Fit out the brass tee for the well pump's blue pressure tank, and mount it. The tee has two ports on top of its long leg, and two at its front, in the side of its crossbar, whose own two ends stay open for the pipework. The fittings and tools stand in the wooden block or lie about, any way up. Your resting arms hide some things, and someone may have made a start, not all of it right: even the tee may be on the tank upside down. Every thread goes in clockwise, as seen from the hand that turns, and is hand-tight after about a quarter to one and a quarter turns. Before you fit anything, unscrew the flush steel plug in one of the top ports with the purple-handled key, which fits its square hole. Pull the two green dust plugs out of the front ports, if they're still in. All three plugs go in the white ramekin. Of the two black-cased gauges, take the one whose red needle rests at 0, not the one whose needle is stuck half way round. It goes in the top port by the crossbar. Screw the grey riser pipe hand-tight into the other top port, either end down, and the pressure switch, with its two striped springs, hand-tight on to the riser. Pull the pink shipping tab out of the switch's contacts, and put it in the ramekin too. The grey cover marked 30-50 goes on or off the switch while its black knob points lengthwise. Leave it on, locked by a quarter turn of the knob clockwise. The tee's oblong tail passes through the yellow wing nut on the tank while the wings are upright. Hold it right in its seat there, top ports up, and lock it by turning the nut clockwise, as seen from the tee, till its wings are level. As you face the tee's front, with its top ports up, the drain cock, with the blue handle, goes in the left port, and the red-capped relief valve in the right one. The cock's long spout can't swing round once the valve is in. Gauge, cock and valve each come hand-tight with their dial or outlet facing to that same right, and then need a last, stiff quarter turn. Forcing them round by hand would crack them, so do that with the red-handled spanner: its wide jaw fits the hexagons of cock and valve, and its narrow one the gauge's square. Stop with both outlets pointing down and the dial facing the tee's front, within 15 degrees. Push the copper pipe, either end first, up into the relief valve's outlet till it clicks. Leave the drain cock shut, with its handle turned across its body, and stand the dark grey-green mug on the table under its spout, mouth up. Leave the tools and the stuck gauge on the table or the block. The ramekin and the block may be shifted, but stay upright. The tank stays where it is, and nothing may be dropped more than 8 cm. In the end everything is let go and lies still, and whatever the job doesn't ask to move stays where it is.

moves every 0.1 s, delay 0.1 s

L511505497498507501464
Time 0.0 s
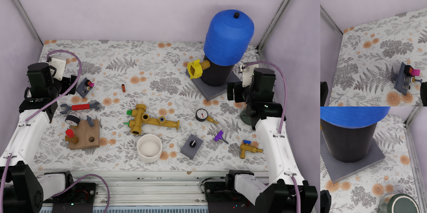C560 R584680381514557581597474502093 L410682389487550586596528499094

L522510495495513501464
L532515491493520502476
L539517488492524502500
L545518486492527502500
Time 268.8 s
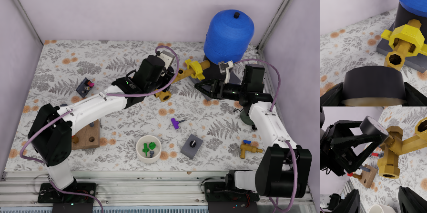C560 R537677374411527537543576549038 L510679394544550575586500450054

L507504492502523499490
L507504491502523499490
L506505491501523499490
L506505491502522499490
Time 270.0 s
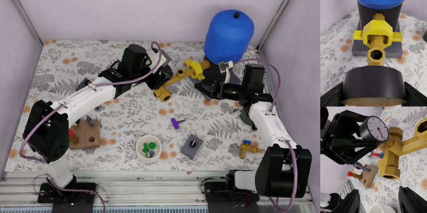C560 R537677374411527537543576549038 L511680393573549548556500417054

L503507490500521501490
L502507490499521501490
L502507490499521501490
L501508489499521501490
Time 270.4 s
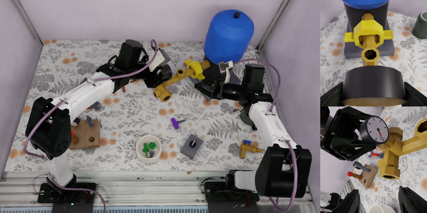C560 R537677374411527537543576549038 L511680393579549537543500410054

L501508489499521501490
L500508488499521500490
L500508488499521500490
L499509488499520500490
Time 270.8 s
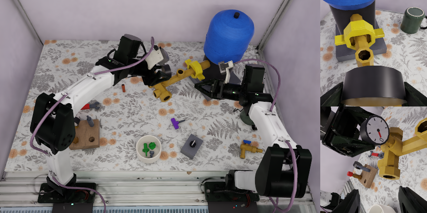C560 R537677374411527537543576549038 L511680393583550525529500404054

L499509487498520501490
L498509487498520501490
L498510487497520501490
L497510486497520500490
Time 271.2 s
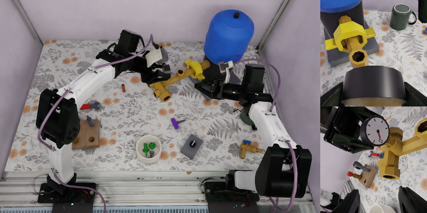C560 R537677374411527537543576549038 L511680393586550513515500401054

L496510484496521500490
L494511481495521500490
L495509485496518500490
L496508488497514499490
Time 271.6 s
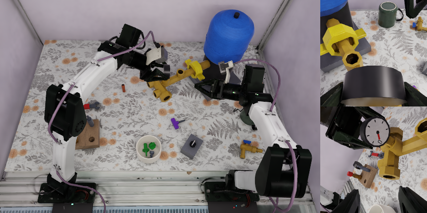C560 R537677374411527537543576549038 L511680392586550500500501400054

L497507491497511499490
L498505494498509498490
L499504497498507498490
L500503499499507497490
